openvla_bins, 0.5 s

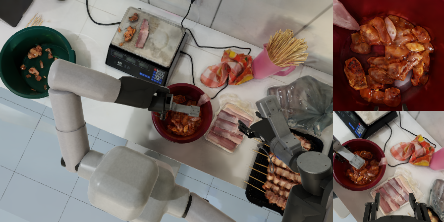R 270 28 672, -17 -39 90, 91 -43 -1, 55. L -11 3 1010, 3 13 99, -15 98 -13, 46. Camera 1078, 0 -12 -99

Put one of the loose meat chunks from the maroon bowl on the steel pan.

128 128 128 128 128 128 201 127 131 140 128 125 131 172
